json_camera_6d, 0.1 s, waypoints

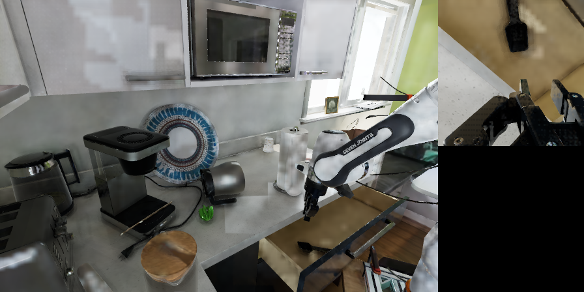R 338 266 819, -9 91 40, -26 36 -90, 31. Camera 568, 0 -93 -36
{"arm": {"position": [0.338, 0.266, 0.819], "rotation": [0.962, 0.184, -0.204, -0.259, 0.363, -0.895], "gripper": 0.031}}

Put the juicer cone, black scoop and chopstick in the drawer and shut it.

{"arm": {"position": [0.294, 0.253, 0.811], "rotation": [0.938, 0.217, -0.270, -0.332, 0.333, -0.883], "gripper": 0.040}}
